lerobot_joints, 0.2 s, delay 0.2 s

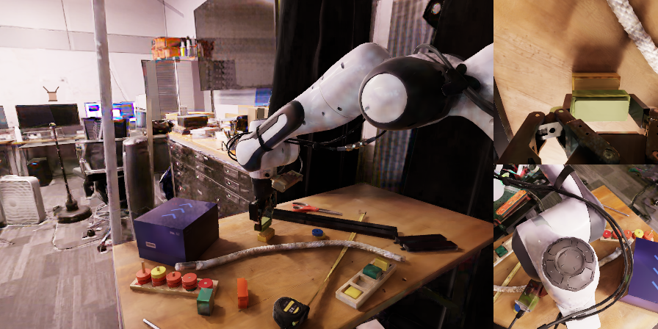R joints -5 43 -8 -82 6 124 -28, 713 -130 47, -1 0 -100, -25 97 0, 64. Camera 136 475 469, 71 -66 -25, -69 -73 -2
{"j1.pos": -4.5, "j2.pos": 43.2, "j3.pos": -7.7, "j4.pos": -82.0, "j5.pos": 6.0, "j6.pos": 124.3, "j7.pos": -28.3, "grip.pos": 79}

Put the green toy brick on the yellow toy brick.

{"j1.pos": -4.8, "j2.pos": 42.1, "j3.pos": -7.6, "j4.pos": -85.1, "j5.pos": 6.0, "j6.pos": 126.4, "j7.pos": -29.3, "grip.pos": 61}
